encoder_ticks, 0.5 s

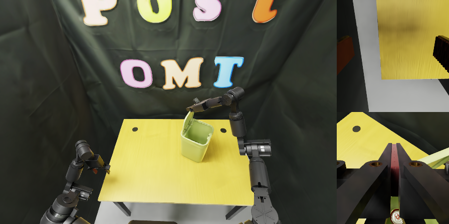R joints -17 54 93 -81 55 105 -1, 677 -157 479, 55 44 -71, 62 -78 -1, 0. L joints 51 72 -96 -112 -48 142 -49, 369 459 127, -2 -2 -100, -1 -100 2, 86. Camera -84 -62 1216, 70 4 -71, 3 -100 -3
1853,2664,3102,1121,2676,3246,2042,0,2634,2871,957,769,1497,3658,1489,86

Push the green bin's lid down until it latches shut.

1831,2650,3104,1110,2694,3275,2040,0,2631,2873,960,771,1497,3658,1487,86
